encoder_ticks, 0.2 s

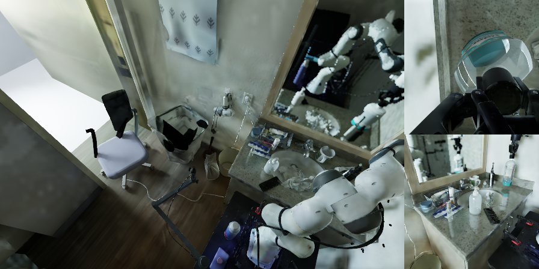R joints -21 4 -18 -101 1 106 -42, 460 -367 285, 0 0 -100, -2 100 0, 40. Camera -342 254 1229, 51 31 -80, 52 -86 0
1810,2094,1842,903,2059,3248,1572,40

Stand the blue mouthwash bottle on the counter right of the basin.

1812,2103,1840,912,2064,3245,1572,1
